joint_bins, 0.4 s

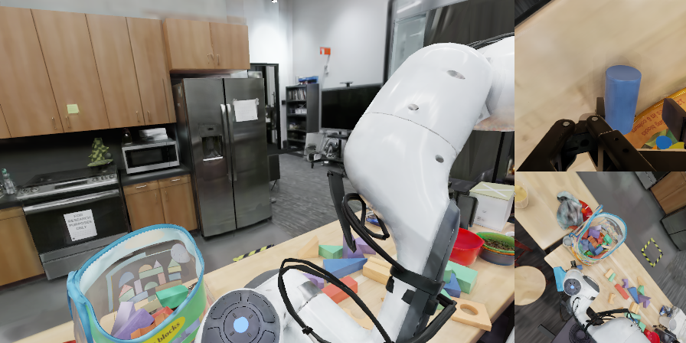R joints 50 32 14 -112 -41 146 134, 313 563 64, 27 2 -96, 60 78 19, 58. Camera 59 635 585, 79 -55 -28, -59 -81 -7

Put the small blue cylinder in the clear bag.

130 137 123 133 125 133 130 167
